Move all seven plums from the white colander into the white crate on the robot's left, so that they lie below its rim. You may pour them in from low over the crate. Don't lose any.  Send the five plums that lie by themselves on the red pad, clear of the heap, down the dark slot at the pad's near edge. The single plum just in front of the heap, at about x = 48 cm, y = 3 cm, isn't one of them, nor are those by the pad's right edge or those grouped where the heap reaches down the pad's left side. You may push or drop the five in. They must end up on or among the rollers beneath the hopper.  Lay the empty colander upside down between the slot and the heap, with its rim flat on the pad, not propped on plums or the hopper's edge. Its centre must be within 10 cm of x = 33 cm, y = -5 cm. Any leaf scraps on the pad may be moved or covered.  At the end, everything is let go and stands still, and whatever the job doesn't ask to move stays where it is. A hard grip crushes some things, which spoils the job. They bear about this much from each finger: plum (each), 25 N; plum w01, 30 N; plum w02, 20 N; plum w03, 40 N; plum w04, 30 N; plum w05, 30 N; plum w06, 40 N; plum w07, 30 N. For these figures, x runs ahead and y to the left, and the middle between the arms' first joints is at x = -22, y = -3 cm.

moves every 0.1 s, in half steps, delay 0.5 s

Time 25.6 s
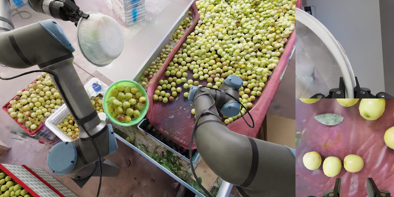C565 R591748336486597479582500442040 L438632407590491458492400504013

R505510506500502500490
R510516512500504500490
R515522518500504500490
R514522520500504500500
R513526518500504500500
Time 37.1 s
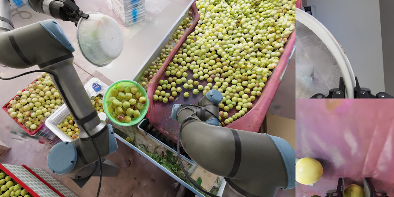C565 R561763330476596488543499410032 L438632407590491458492400504013

R471496490
R470496489
R470496489
R470496489
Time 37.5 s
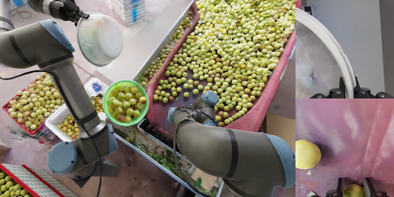C565 R556763327476596488543499410032 L438632407590491458492400504013

R471498490
R470498489
R470498489
R470496489
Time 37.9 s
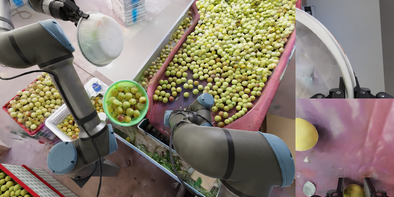C565 R551763325476596488543499410032 L438632407590491458492400504013

R470496489
R470496489
R470498489
R471498490
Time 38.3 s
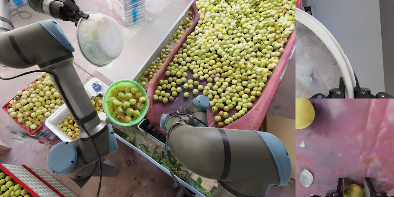C565 R545763322476596488543499410032 L438632407590491458492400504013

R470498489
R470498489
R470498489
R470498489
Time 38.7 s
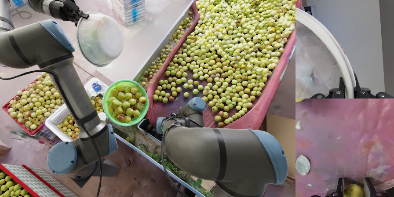C565 R540764320476596488543499410032 L438632407590491458492400504013

R470496489
R483486496502498499508
R497474503502496499508
R525460521500494500508
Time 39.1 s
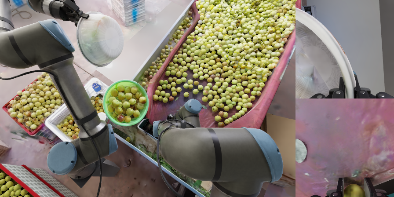C565 R535764317476596488543499410032 L438632407590491458492400504013

R544452534500492500500
R557446546501490502500
R557446543503490500500
R552452540503490500500
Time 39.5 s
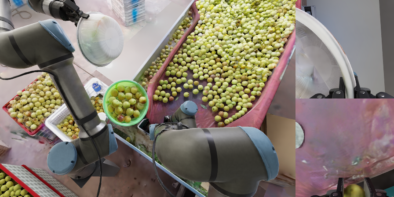C565 R531762316477597488544499410040 L438632407590491458492400504013

R547456537502492499500
R527472522
R512484511
R501496502
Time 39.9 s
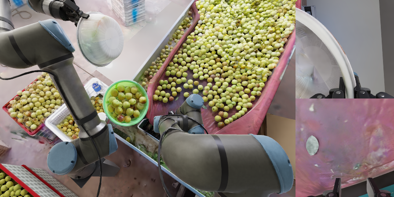C565 R540754322477596487549500413041 L438632407590491458492400504013

R500496503
R500496503
R500496503
hold
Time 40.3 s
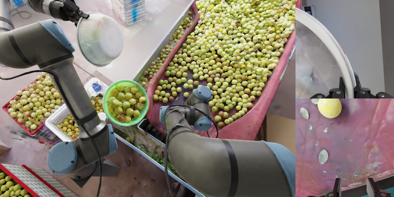C565 R546749326478596486552500415041 L438632407590491458492400504013

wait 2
R509500514500496500500
R530502542500482500500
R560506577500466500500
R583508598499454498500
R590506597499452498500
R581502581498456501500
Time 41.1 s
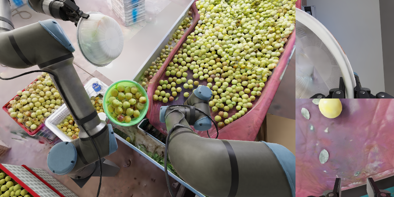C565 R546748327478597487552500415041 L438632407590491458492400504013

R558502550498470501500
R528504521498486501500
R507506502
R500506497
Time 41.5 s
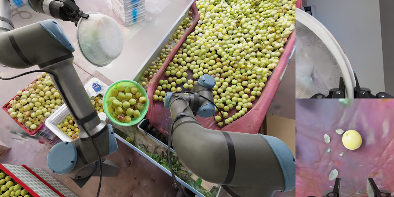C565 R558749343483597482572500430041 L438632407590491458492400504013

R500504497
R500504497
R500504497
R500504497
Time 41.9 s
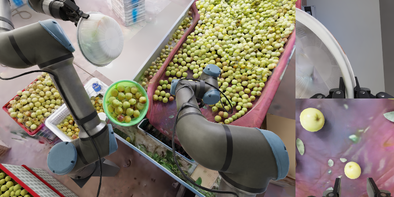C565 R566748349485597479580500440041 L438632407590491458492400504013

hold
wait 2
R505508506500500500486
R510516515500500500486
R515520521500500500486
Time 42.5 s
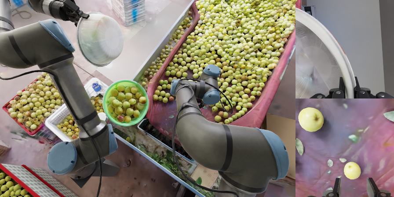C565 R566749349484597479580500440041 L438632407590491458492400504013

R515518521
R514520520
R513522518
R510526515
R509528511
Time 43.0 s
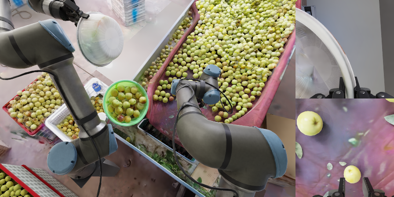C565 R567751351484596479580500440027 L438632407590491458492400504013

R506530508
R505530506
R496522495
R488514486
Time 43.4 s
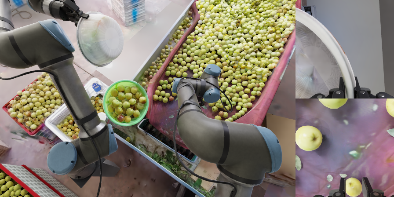C565 R569755354484596479580500440027 L438632407590491458492400504013

R482504476
R480498480
R481496477
R479498478
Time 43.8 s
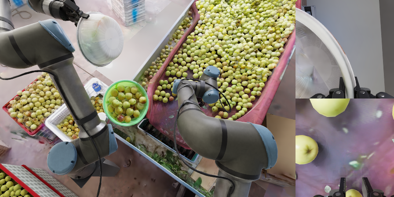C565 R570761355484596479580500440027 L438632407590491458492400504013

R481496477
R480496480
R481498477
R479498478
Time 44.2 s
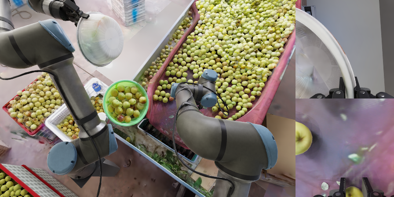C565 R567762350484596478580500440027 L438632407590491458492400504013

R481498477
R481496477
R481496477
R479496478
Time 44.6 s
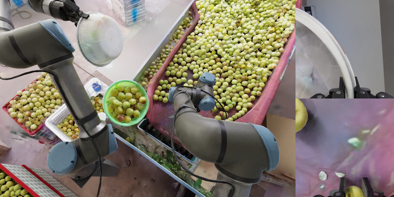C565 R564762346484596478580500440027 L438632407590491458492400504013

R480496480
R479496478
R481496477
R481496477
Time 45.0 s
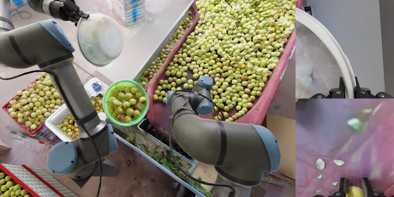C565 R560763341484596478580500440027 L438632407590491458492400504013

R482498479
R479498478
R479496478
R479496478
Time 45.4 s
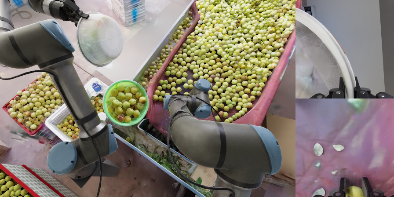C565 R557763337484596478580500440027 L438632407590491458492400504013

R481496477
R481496477
R481496477
R479496478
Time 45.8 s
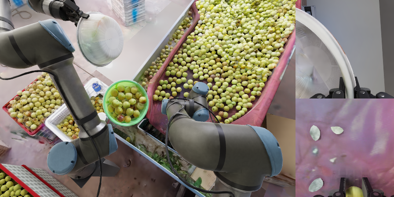C565 R553763332484596478580500440027 L438632407590491458492400504013

R479498478
R479498478
R481498477
R481496477
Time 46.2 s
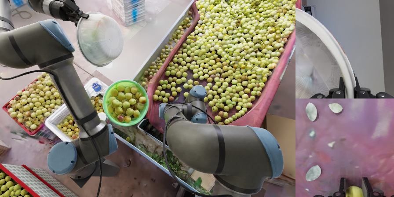C565 R550763327484596478580500440027 L438632407590491458492400504013

R481496477
R480496480
R479498478
R481498477
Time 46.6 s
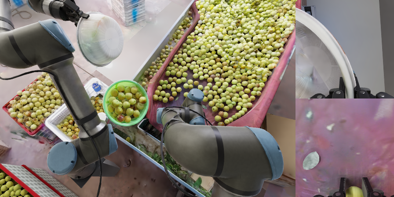C565 R546763322484596478580500440027 L438632407590491458492400504013

R481498477
R481498477
R479498478
R481498477
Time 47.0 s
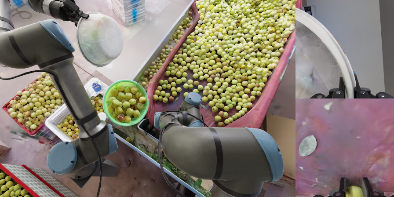C565 R543763318484596478580500440027 L438632407590491458492400504013

R490480485503500497514
R499462490507500496514
R526436478510500494513
R545426460512500493500
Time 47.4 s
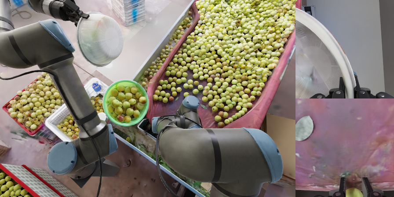C565 R539764313484596478580500440027 L438632407590491458492400504013

R560418447511500491506
R560420447512500490506
R559418445512500490512
R559418445514500491506
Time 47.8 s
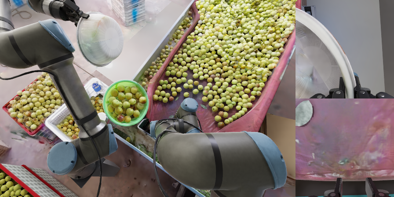C565 R539759310486597481580500440040 L438632407590491458492400504013

R559418445512500493512
R560420444512502493507
R559420445512502490512
R559418445512502490507
